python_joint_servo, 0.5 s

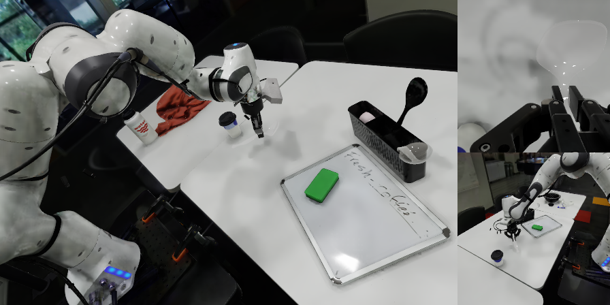R joints -25 54 27 -97 -28 138 -122, 633 27 75, -9 10 -99, -69 -73 -1, 15. Camera 215 -632 684, 29 73 -62, 66 -62 -42
arm.servo_j([-0.437, 0.947, 0.477, -1.699, -0.481, 2.409, -2.137])
arm.gripper.move(0.015)

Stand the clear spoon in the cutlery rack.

arm.servo_j([-0.461, 0.896, 0.500, -1.754, -0.447, 2.381, -2.147])
arm.gripper.move(0.000)
